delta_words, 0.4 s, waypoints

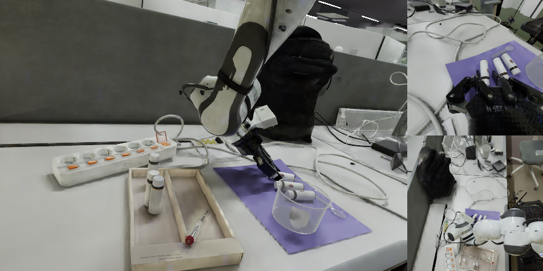R 277 332 651, 79 60 -6, -7 0 -100, 42. Camera 350, 6 36 93, 98 -18 0

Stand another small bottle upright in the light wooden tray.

R up 1 away 1 tipaway 0 close 42
